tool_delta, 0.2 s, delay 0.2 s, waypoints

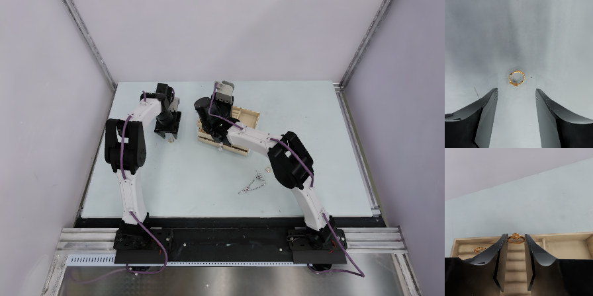R 17 766 666, 37 16 92, 93 2 -38, 20. L -236 912 610, 3 97 24, 99 0 -13, 46. Camera 952, -1 86 51, 100 1 0

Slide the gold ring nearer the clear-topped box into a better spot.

R486501502499500498490 L502500498501500500501
